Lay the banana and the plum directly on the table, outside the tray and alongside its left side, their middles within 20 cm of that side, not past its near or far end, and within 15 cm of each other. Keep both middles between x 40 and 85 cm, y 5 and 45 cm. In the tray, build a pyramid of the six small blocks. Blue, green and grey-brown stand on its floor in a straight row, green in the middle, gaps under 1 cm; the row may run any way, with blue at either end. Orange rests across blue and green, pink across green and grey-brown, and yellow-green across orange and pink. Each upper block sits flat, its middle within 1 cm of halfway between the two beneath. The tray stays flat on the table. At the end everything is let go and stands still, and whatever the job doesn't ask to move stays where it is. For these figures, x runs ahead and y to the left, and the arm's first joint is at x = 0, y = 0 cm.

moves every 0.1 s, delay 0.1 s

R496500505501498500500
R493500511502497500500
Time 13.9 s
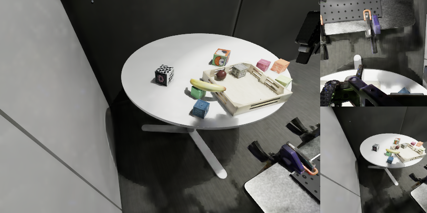C546 R585556329496597475405489471086e644460245

R483500525504493500500
R474500539506489499500
R463500554507484499500
R456501565508481498500
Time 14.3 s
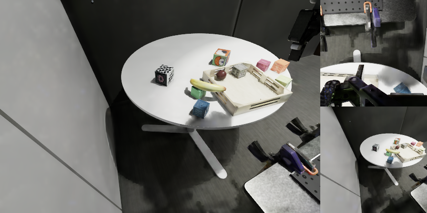C546 R580556336497598480407490464086e641458251

R448508576509479499500
R443515584509477499500
R440534588509476500500
R438550589508476500500
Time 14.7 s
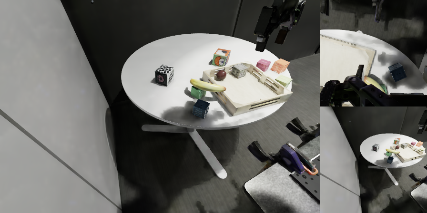C546 R566558357500600491417495445086e630456269

R441567585507477500500
R443576581506477501500
R449577572505480501500
R454574565504482501500
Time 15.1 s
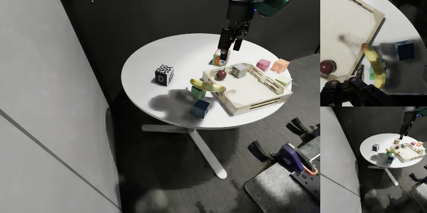C546 R551579379501600498431499428086e616461293

R465558549502486501500
R474543536502489501500
R483522523502492500500
R489507515502495500500
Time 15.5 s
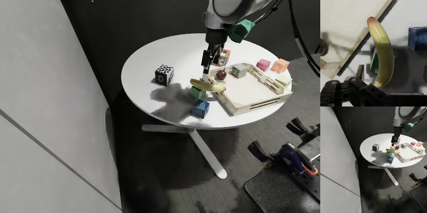C546 R544596389501600498439499421086e607469308

R493497510502497501500
R495494507502497501500
R496495505501497501500
R497496504
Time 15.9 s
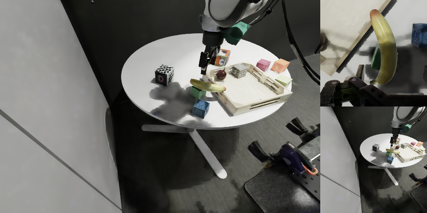C546 R543596391500600499440499420086e605471310

R498497503
R499499502
hold
hold
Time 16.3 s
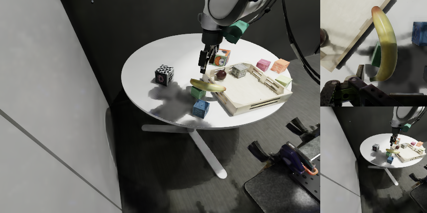C546 R542596391500600499442500419086e605471311

hold
R500505501
R500509501500498500500
R500524501500495500500
R500538501501493500500
R501552499501492500500
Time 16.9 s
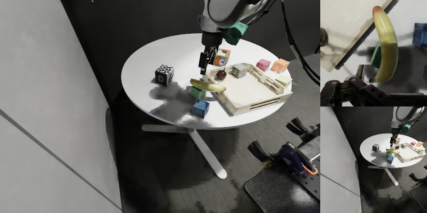C546 R542600392500600500445500417086e604473313

R502559496500492500500
R505553492500493500500
R507542490500495501500
R506524493500497501500
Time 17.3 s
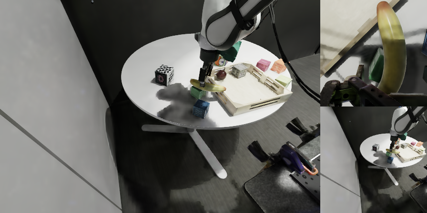C546 R543616390501600499451500413086e601478318

R505510495
R504501497
R503498497
R503498497
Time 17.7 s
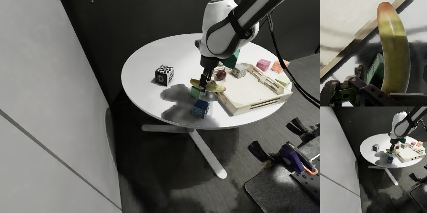C546 R543619390500600499453499412086e600480320

R503499496
R504498496501500500460
R503498497501500500460
R502497498500500500460
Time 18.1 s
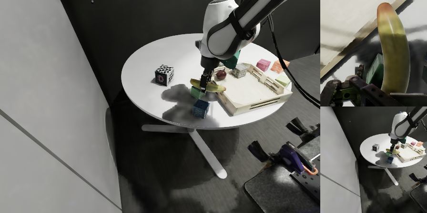C546 R544619389500600500453500412075e601480319

R502497499500500500460
R501498500500500500460
R500500500500500500460
R501493498500500500460
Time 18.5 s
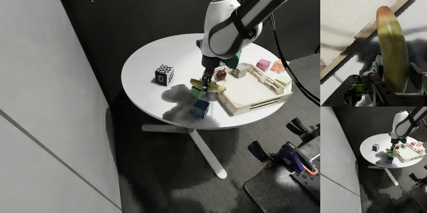C546 R544618389500600500453500412040e601479318

R502486496500500500460
R497474499500495500466
R492464501500489499468
R479466507499477499468
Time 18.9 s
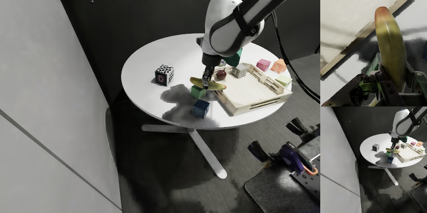C546 R543613389499600501457501410032e602477317

R469472512498467498468
R458484518498457498490
R451495523498451498490
R448504526498448498490
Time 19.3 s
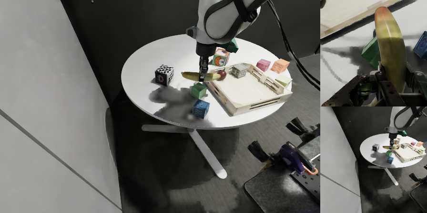C546 R534604391499600502495502400032e602477317

R447510528498448498490
R450520528497454499490
R454528529497460499490
R466543524497473499490
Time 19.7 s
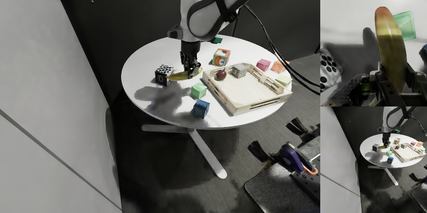C546 R521606396499600502544502410032e598485323

R476554519498483499490
R485560514498492499490
R488560510498496499490
R490550508
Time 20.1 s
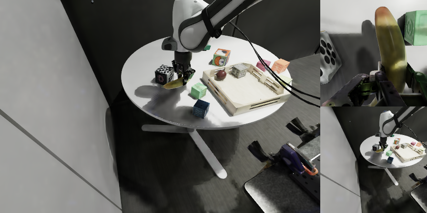C546 R518620399500600500556499417032e595496329

R492541506
R493528506
R494519506
R494512507
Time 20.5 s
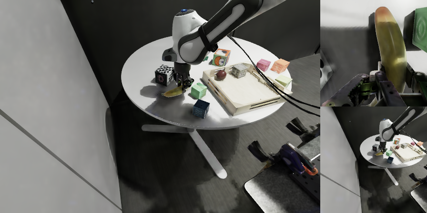C546 R517629398500600498557499418032e593501332

R494509508
R495508508
R495508507
R495509507
R495509507
R495508506
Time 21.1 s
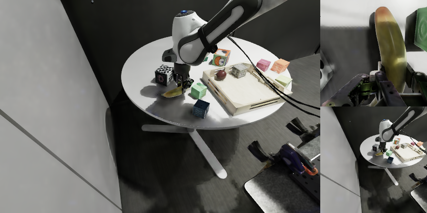C546 R517629399500600499557499418032e592503332

R496506504
R498504503
R499501501
hold
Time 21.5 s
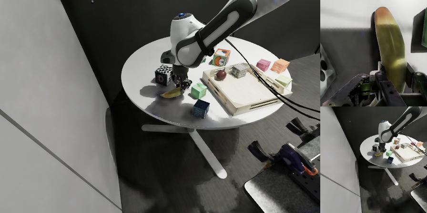C546 R516631400500600500557500418032e591505333

R502500499
R502500498
R502500498
R502500498
R502500498
R502500498
R502500498
R502500498
R502500498
R502500498
R502500498
R502500498
R502500498
R502500498
R502500498500500500534
R502499498500500500534
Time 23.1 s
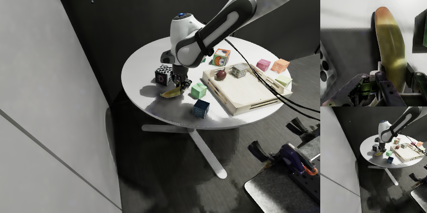C546 R516631400500600500557500418032e591505333

R502499498500500500534
R500498499500500500527
R498496501500500501519
R497495502501500501510
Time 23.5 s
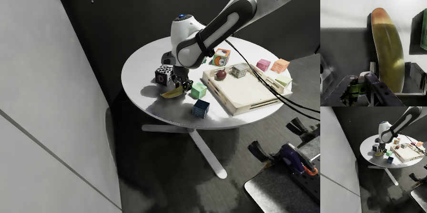C546 R517632399501600499557499418064e591505333

R498495502
R498496501
R498498500
hold
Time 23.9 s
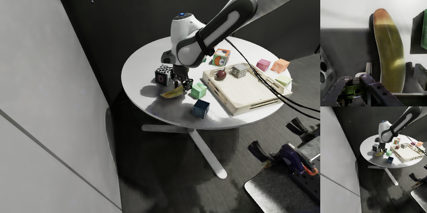C546 R516631400500600500557500418066e591504332

hold
hold
hold
hold
hold
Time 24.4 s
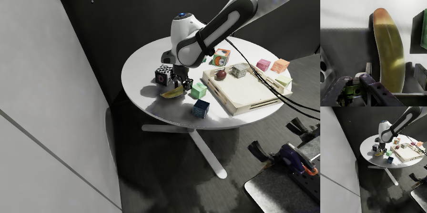C546 R516631400500600500557500418066e591504332

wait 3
R501492498
R503484496
R504468496500501500521
R505454496499501500521
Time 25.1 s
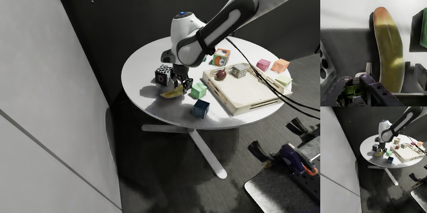C546 R516628400500600501558501418067e592501331

R509448499499505499519
R514446500498508498510
R524460504498517498500
R531474508498525498500
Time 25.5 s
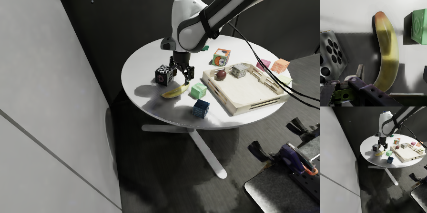C546 R517613401498600502552502414086e595494328

R542489512498535498500
R550498516497543498500
R557501519498550498500
R560500521499554498500
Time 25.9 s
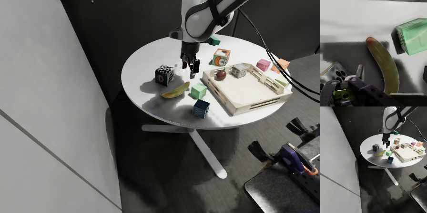C546 R530610406499600500514500401086e599489327

R561499522499557499500
R561498523500559499500
R560497523500560500500
R559498523501560499500
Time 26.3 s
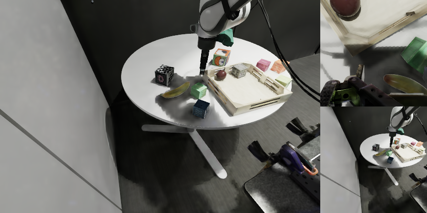C546 R549610414500600499456499410086e603486327

R555498521501556500500
R551499519501553500500
R543499516500546500500
R537499515500541499500
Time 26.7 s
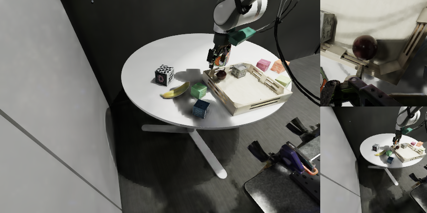C546 R566610420500600500415500448086e606484327

R525499511500530499500
R517499508500522499500
R507500504500513500500
R502500502500507500500
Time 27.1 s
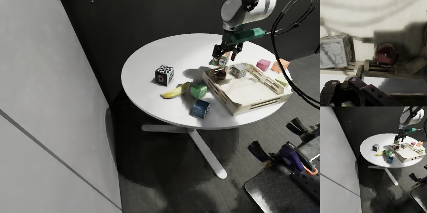C546 R574610424500600500404500472086e607484327

R499500501500503500500
R498500501
R498499501
R498499501
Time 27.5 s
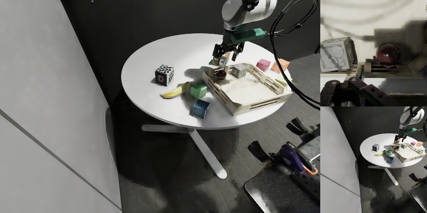C546 R574610424500600500403500475086e607484327

R498499501
R498500501
R498500501
hold
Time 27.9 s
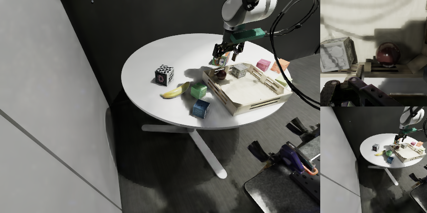C546 R574610424500600500403500475086e607484327

hold
hold
hold
hold
R500501502500500499484
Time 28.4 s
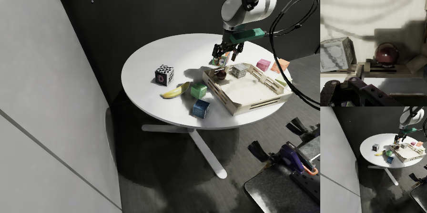C546 R574610423500600500403500475086e607484327

R500502502500500499484
R499514504500500499486
R498527506500500500495
R499542506
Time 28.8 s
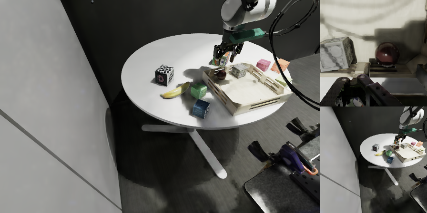C546 R574611424500600500403500475070e606485328

R499554506
R499552502
R499545500
R498528500
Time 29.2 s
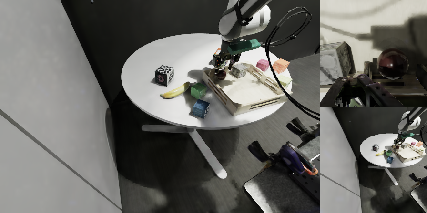C546 R575625423501600500403501475070e605490331

R496515502
R495506503
R494503503
R495503502
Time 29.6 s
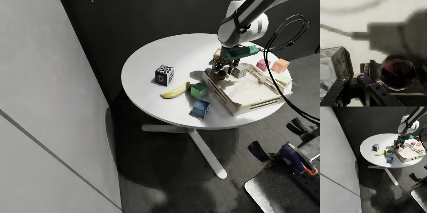C546 R575627423501600501403501475070e604493333

R496504501
R496504501499500501460
R498504501499500501460
R499503501499500500460
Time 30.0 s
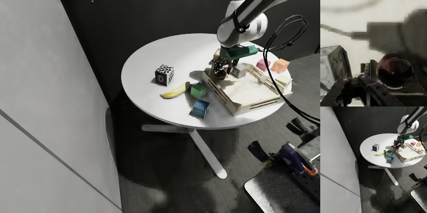C546 R574628423500600500403501476059e604493333

R501502501499500500460
R501501500499500500460
R502501499499500500460
R503493494499499500460
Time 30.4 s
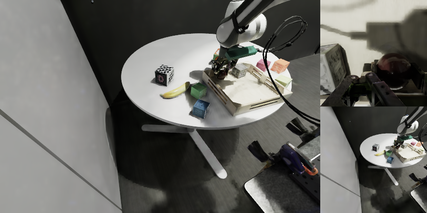C546 R574628424500600500403500476053e604494333

R504485490
R505468489
R505451488
R504440487
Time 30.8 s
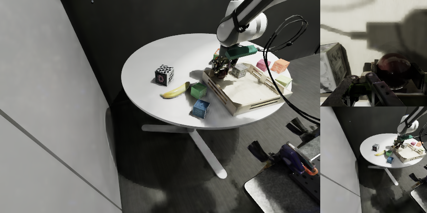C546 R573625425499600501403500476053e605492332

R503436485
R492449478
R481465472
R464481458
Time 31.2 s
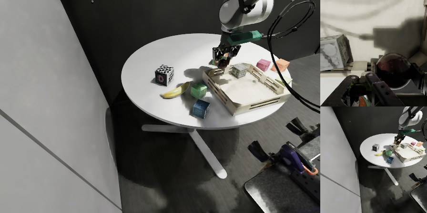C546 R570609424498600500403498475053e605485327

R452491447
R443494437500501497490
R439493432501501497490
R437491431502501497490
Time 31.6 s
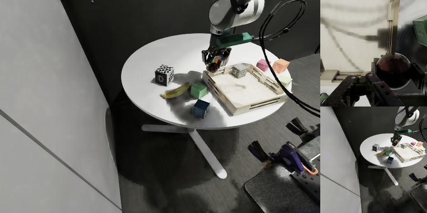C546 R551610409498600497403497474053e600482322

R438491432503501498490
R443491437503501498490
R448492442503501498490
R458497454503502498490
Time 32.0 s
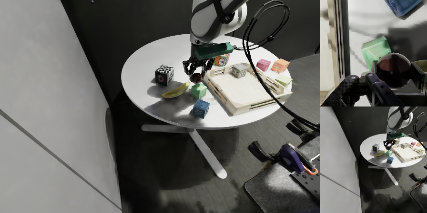C546 R528609390499600497404498474053e594481315

R465502463503502498490
R479517478503502499490
R489532490504501499490
R498544499504501499490
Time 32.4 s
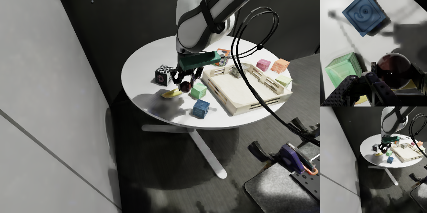C546 R518612380499600497403498474053e589483313

R502549503503501498490
R503542502503501499490
R503533501503501499490
R502519502503501499490
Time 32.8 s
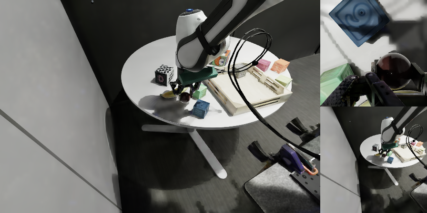C546 R519627379500600497403499475053e585488316

R501508502503500499490
R500500503503500500490
R500498503503500500490
R500498502503500500490
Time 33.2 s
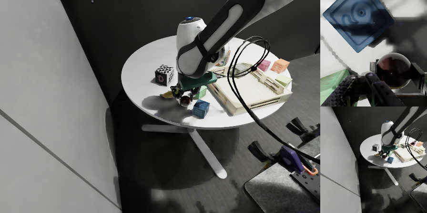C546 R519629379500600497403499475053e584490317

R500498502503500499490
R501498502503500499490
hold
hold
R501499499
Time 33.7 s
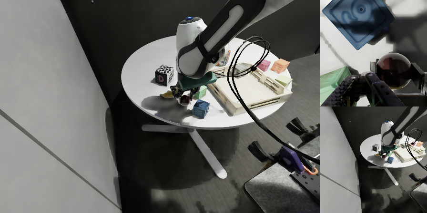C546 R519629380500600499403500475053e584490317

R502499498
R503499499
R503499499
R503499499
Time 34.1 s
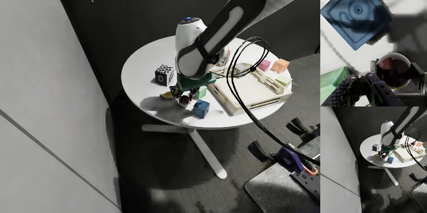C546 R519629380500600500403500475053e584490316

R503499499
R502499499
R501498499
R501498499
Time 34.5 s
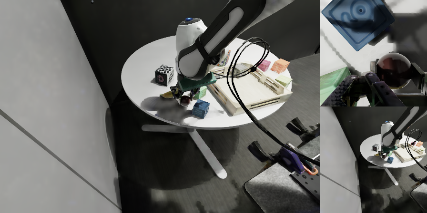C546 R519629380501600500403501475053e584490316

R501498499
R500498499
hold
hold
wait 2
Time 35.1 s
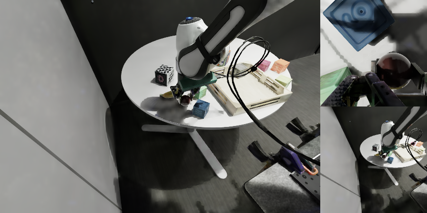C546 R519629379501600500403500475053e584490316

hold
R500500500500500500522
R500500500500500500522
R500500500500500500522
R500500500500500500516
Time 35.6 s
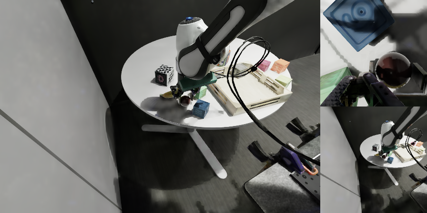C546 R519629379501600500403500475066e584490316

R500500500500500500508
hold
R502492499
R504484497
R504469496
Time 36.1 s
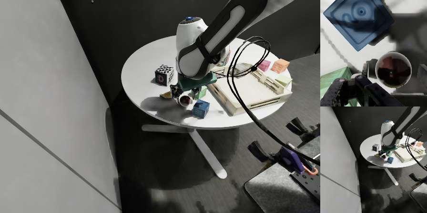C546 R519628380500600500403500475074e585488315

R505457496
R506453496499500499512
R508453497498500499512
R517468504498500498511
